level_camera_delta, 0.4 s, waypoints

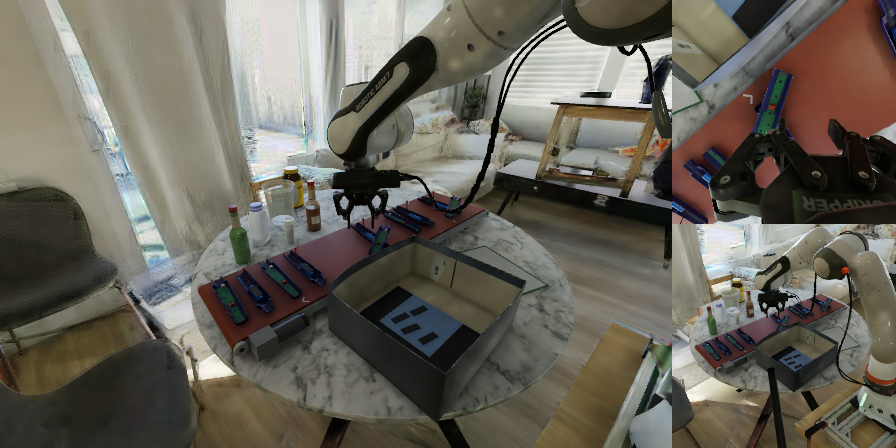R 56 383 722, 3 100 4, -100 2 4, 58. Camera 510, -1 46 89, 100 3 0

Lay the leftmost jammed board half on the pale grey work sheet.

R559509517497536504501
